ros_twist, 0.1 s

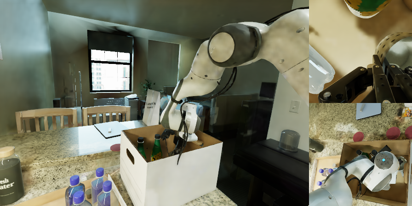R 597 -8 68, 11 11 -99, 71 -71 0, 7. Camera -7 479 549, 86 -48 -19, -48 -87 4

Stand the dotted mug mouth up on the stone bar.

twist: {linear: {x: -0.014, y: 0.015, z: 0.153}, angular: {x: 0.00, y: 0.00, z: 0.00}}
gripper: {position: 0.000}
